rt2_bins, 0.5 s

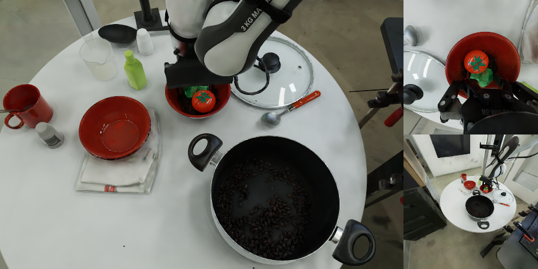R 640 -156 28, 0 1 -100, 99 15 0, 71. Camera 580 302 667, 5 -46 -89, -100 -7 -2

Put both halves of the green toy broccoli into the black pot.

0 128 128 128 128 128 128 46
